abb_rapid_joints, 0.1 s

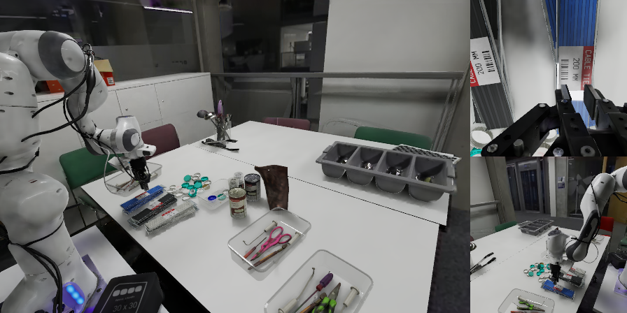R joints 21 15 16 -138 -9 154 41, 393 298 76, 0 -1 -100, -5 100 -1, 22. Camera 27 -674 627, 65 64 -41, 68 -73 -7
MoveAbsJ [20.6,15.4,15.6,-138.4,-8.8,153.6,41.2], vmax, fine, tool0;
g_MoveTo 22.0;

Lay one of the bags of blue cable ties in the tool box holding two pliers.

MoveAbsJ [20.8,16.4,15.6,-137.4,-9.0,153.6,41.7], vmax, fine, tool0;
g_MoveTo 22.7;
